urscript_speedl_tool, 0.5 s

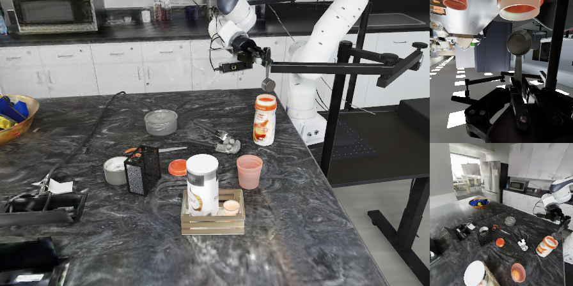R 167 397 1178, 49 12 -87, 87 2 49, 16. Camera 685, 0 51 86, 100 1 0

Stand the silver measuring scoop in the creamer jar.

speedl(in_tool([0.094, -0.001, 0.010, 0.00, 0.00, 0.00]), a=5)
rq_move(254)
